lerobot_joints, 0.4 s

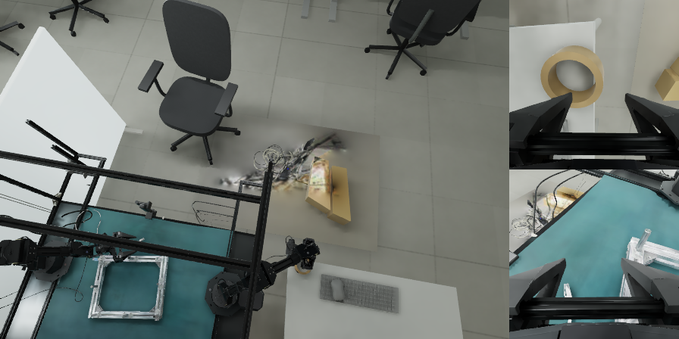R joints 18 12 50 -7 -44 -5, -155 -39 122, -37 87 -34, 89 43 14, 65. L joints -145 28 -3 -4 70 -143, -246 847 81, 9 -2 -100, -100 0 -9, 64. Camera -107 601 1652, -34 -6 -94, -17 99 0
{"right_j1.pos": 18.2, "right_j2.pos": 11.5, "right_j3.pos": 49.8, "right_j4.pos": -6.9, "right_j5.pos": -44.0, "right_j6.pos": -4.6, "right_grip.pos": 100, "left_j1.pos": -144.8, "left_j2.pos": 27.8, "left_j3.pos": -3.3, "left_j4.pos": -3.9, "left_j5.pos": 69.6, "left_j6.pos": -143.3, "left_grip.pos": 98}

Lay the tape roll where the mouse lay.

{"right_j1.pos": 18.2, "right_j2.pos": 11.5, "right_j3.pos": 49.8, "right_j4.pos": -6.9, "right_j5.pos": -44.0, "right_j6.pos": -4.6, "right_grip.pos": 100, "left_j1.pos": -144.9, "left_j2.pos": 27.2, "left_j3.pos": -4.2, "left_j4.pos": -3.9, "left_j5.pos": 70.0, "left_j6.pos": -143.3, "left_grip.pos": 100}
